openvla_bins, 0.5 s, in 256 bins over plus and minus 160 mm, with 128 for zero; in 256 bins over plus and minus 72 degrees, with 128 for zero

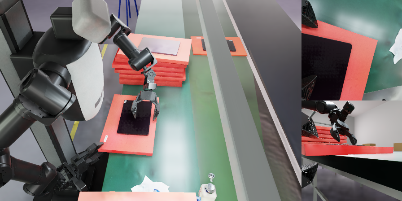R -240 234 1219, 71 -48 52, -1 73 68, 50. L -36 110 1311, -13 99 3, -98 -12 -16, 92. Camera 1013, 0 -73 -68

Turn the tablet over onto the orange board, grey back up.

133 126 130 128 129 129 0 128 132 132 128 128 128 255
